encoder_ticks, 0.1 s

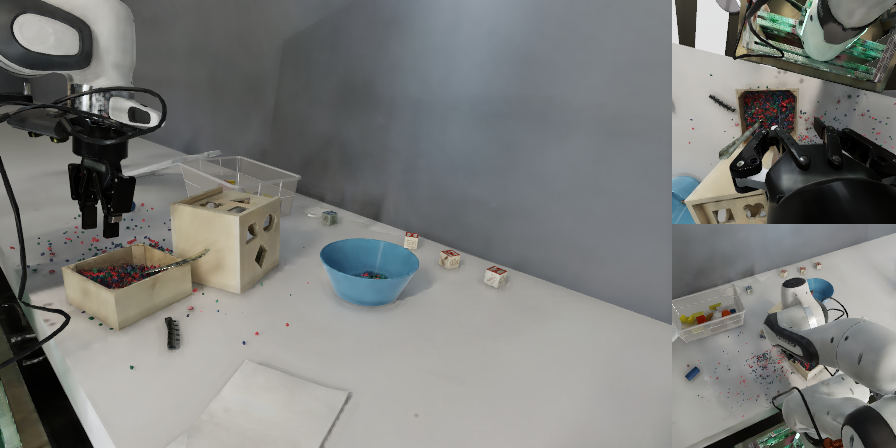R joints -2 -47 -6 -170 -8 116 -16, 241 -45 110, -13 -4 -99, -25 97 0, 56. Camera 64 -744 360, 68 66 -33, 71 -70 6
2020,1515,1980,112,1955,3371,1870,56

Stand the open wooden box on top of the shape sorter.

2021,1534,1977,102,1956,3399,1871,29
